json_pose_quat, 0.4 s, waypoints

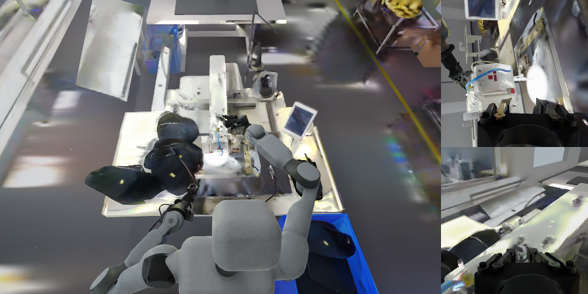R 828 -8 288, 70 56 -44, 63 -78 1, 21. L 431 124 217, 82 -39 -42, -38 18 -91, 44. Camera -83 27 1441, 52 -2 -86, -2 -100 1
{"right": {"position": [0.828, -0.008, 0.288], "rotation": [0.171, -0.798, -0.287, -0.501], "gripper": 0.021}, "left": {"position": [0.431, 0.124, 0.217], "rotation": [0.287, -0.451, 0.712, -0.455], "gripper": 0.044}}

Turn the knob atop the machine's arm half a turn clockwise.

{"right": {"position": [0.824, 0.001, 0.289], "rotation": [0.106, -0.830, -0.173, -0.520], "gripper": 0.010}, "left": {"rotation": [0.288, -0.451, 0.712, -0.455], "gripper": 0.045}}
